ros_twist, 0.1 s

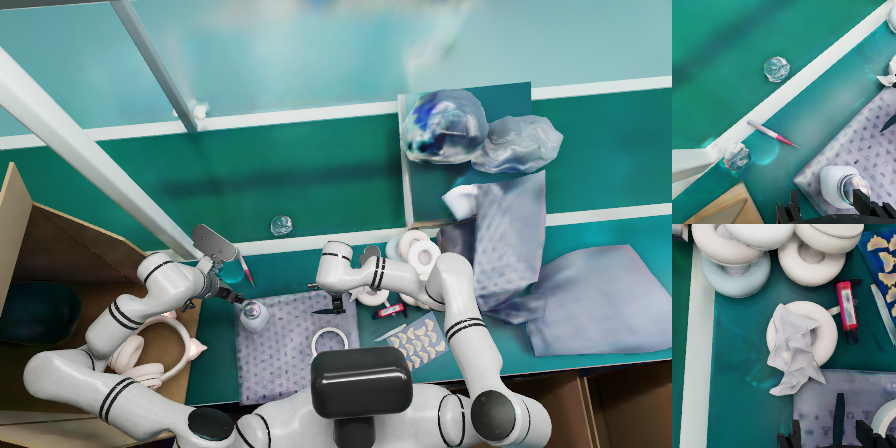R 291 6 85, 0 0 -100, -100 -4 0, 60. L 305 251 202, 13 -11 -98, -64 -77 0, 60. Camera 59 18 1272, 33 -2 -94, -9 -100 -1

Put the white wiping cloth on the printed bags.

right_twist: {linear: {x: 0.052, y: -0.077, z: -0.012}, angular: {x: -0.01, y: 0.00, z: 0.17}}
right_gripper: {position: 0.060}
left_twist: {linear: {x: 0.000, y: 0.000, z: 0.000}, angular: {x: 0.00, y: 0.00, z: 0.00}}
left_gripper: {position: 0.060}
